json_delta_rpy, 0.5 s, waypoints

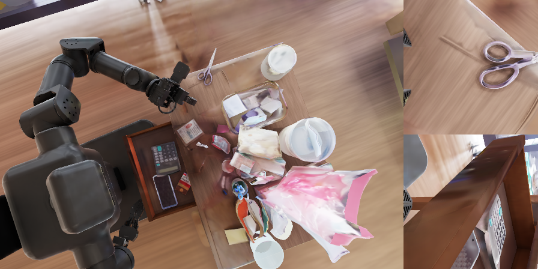R -5 -150 -93, 55 71 -44, 79 -61 0, 0. L 400 210 60, 25 -3 -97, 55 -82 17, 46. Camera 380 -4 1177, 1 4 -100, 93 -38 0

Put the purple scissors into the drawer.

{"right": {"position": {"x": -0.2, "y": -0.2, "z": 0.1}}, "left": {"position": {"x": 156.8, "y": 119.0, "z": -20.6}, "rotation": {"roll": 11.5, "pitch": -0.3, "yaw": 15.9}, "grip": 0.43}}
